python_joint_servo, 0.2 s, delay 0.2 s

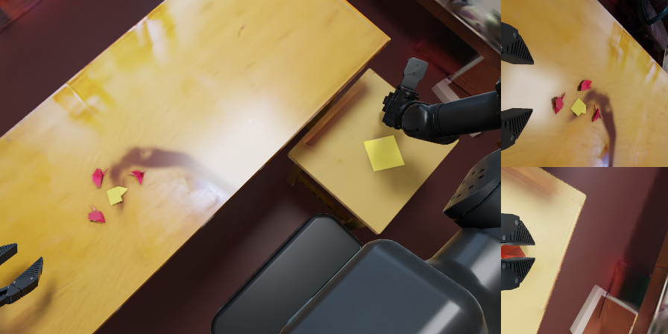R joints -1 -70 62 -86 -132 -30 -38, 224 -615 -205, 13 -47 -87, -92 -39 8, 16. L joints -30 56 -15 -79 13 18 -81, 505 344 113, 24 -66 -71, -94 -34 0, 56. Camera 198 21 904, 16 -16 -97, -69 -72 0
right.servo_j([-0.022, -1.221, 1.080, -1.509, -2.307, -0.529, -0.672])
right.gripper.move(0.016)
left.servo_j([-0.516, 0.979, -0.260, -1.372, 0.227, 0.321, -1.418])
left.gripper.move(0.056)

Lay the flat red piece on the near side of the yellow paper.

right.servo_j([-0.064, -1.222, 1.102, -1.595, -2.232, -0.524, -0.829])
right.gripper.move(0.001)
left.gripper.move(0.057)
